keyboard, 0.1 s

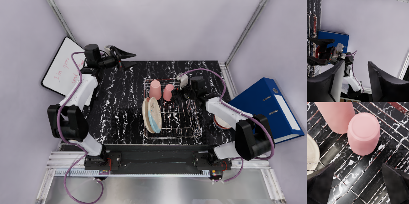R 133 723 474, -57 56 60, 74 3 67, 86. L -109 500 548, 85 12 52, 2 -98 19, 42. Camera 854, -1 86 51, 100 1 0

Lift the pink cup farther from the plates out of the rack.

L> x1
